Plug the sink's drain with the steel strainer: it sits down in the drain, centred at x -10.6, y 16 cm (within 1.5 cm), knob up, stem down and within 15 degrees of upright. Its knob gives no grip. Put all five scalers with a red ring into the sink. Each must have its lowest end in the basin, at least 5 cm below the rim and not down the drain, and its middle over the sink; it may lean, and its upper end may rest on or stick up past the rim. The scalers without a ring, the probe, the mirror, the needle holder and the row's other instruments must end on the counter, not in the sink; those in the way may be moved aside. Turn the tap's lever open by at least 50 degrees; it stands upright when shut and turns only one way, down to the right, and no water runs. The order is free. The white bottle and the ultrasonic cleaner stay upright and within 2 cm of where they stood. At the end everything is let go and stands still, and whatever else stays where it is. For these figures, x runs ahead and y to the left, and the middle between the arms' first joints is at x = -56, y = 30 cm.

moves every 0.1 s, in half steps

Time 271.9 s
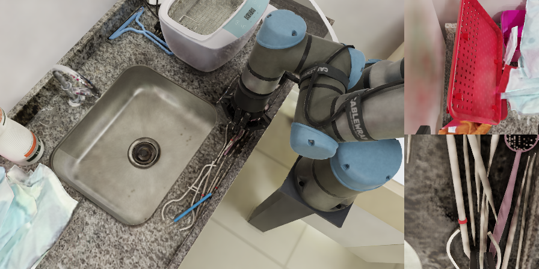C569 R524687327486597478584500445006 L406588208458587527554500584087

R501506502
R501506502
R501504502
R501504502
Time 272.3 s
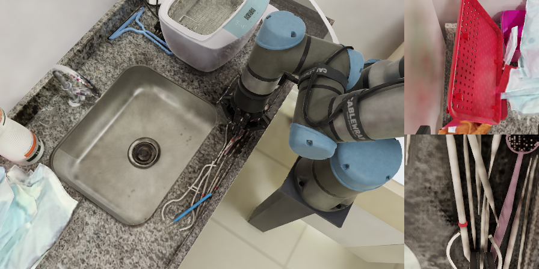C569 R524688328486597478584500445006 L406588208458587527554500584087

R502504503
R502504503
R504504502
R504502502
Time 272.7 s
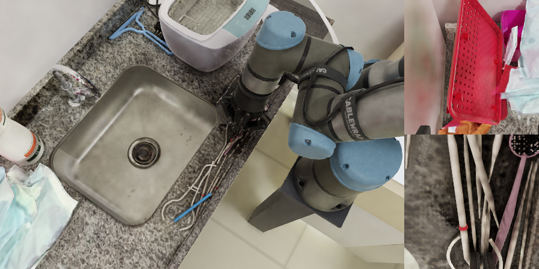C569 R524689328486597478584500445006 L406588208458587527554500584087

R504502502500502500494
R504502502500502500494
R501502502500502500494
hold
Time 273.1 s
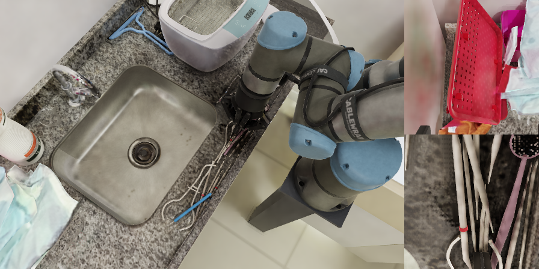C569 R524689328485596478583500445001 L406588208458587527554500584087

hold
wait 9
R503496500
R503490500
R503482500500500500514
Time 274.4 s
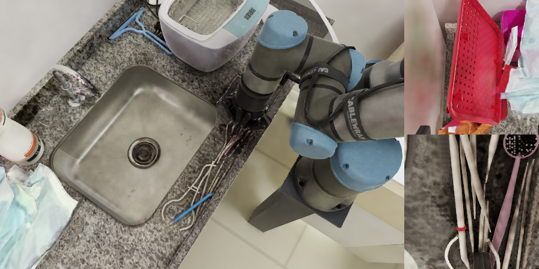C569 R525688328486597478583500444001 L406588208458587527554500584087

R500476503500500500510
R498476501500500500510
R498476501
R500486500
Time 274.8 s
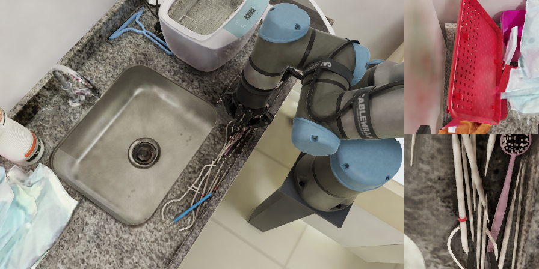C569 R525684328486597478583500444011 L406588208458587527554500584087

R498492501
hold
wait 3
R521504540509506495500
R578512617525524483500
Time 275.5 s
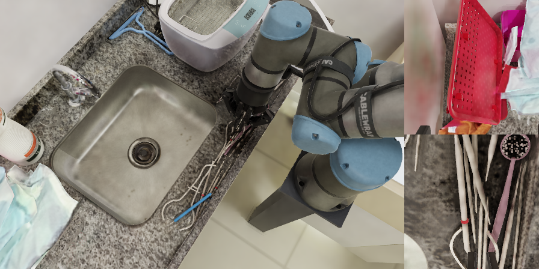C569 R527684332487597482582500442011 L406588208458587527554500584087

R641516679540538469500
R646510655534534469500
R584502579517518482500
R525500519504504495500
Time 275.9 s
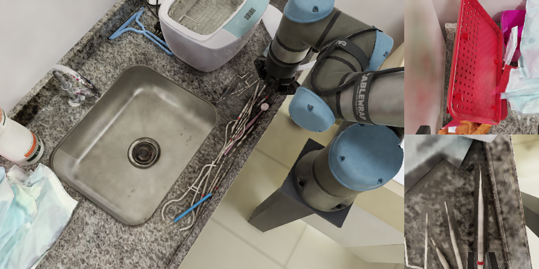C569 R547686355500600500571500429011 L406588208458587527554500584087

hold
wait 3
R501510502
R500520500
R500518500
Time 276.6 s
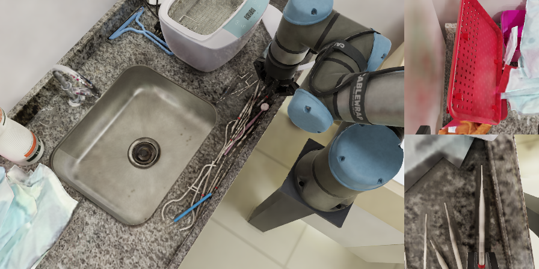C569 R547688355500600500571500429011 L406588208458587527554500584087

R503512500
R501508502
R504510502
R503508500
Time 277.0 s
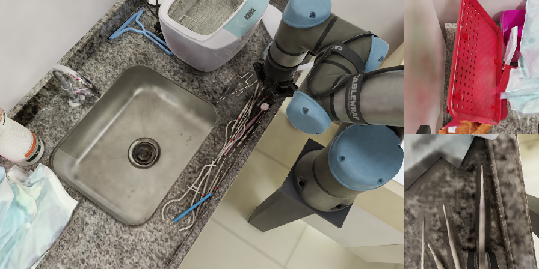C569 R547689355500600500571500429011 L406588208458587527554500584087

R504506502
R502504503
R504502502
R504502502
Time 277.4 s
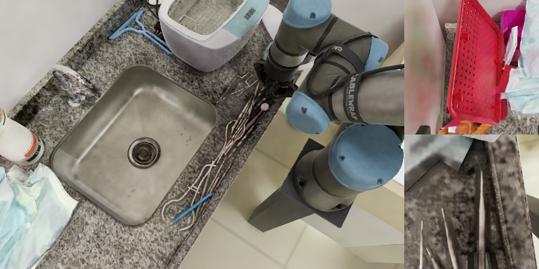C569 R547690356500600500571500429011 L406588208458587527554500584087

R501500502500502500490
R501502502500502500490
R500500500500502500490
hold
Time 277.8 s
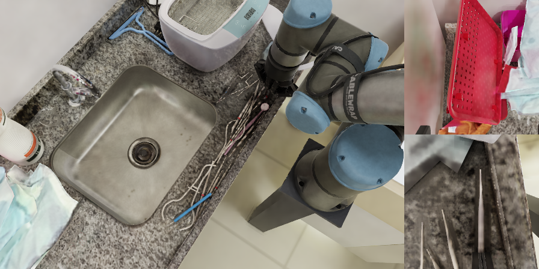C569 R548690356500600500570500429004 L406588208458587527554500584087

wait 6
R505498504
R508496507
R510494510
R509492511
